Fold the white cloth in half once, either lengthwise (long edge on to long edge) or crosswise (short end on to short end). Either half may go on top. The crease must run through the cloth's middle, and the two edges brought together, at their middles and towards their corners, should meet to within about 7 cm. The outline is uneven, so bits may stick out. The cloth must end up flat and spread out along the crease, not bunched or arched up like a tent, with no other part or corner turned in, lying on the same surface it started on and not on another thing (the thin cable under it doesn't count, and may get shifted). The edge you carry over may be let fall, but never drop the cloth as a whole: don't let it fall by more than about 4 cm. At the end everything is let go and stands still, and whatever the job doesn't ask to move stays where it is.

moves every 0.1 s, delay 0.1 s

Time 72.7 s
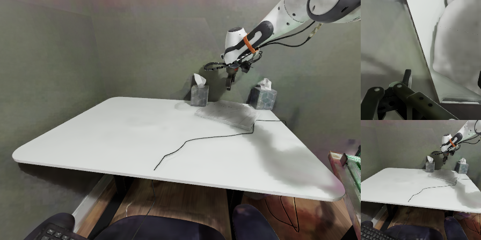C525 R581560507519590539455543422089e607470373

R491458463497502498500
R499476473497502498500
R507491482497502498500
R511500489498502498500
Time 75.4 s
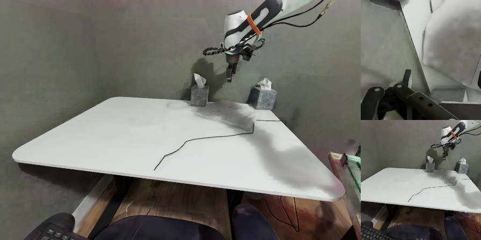C525 R578547496521591535455541421089e606456365

done
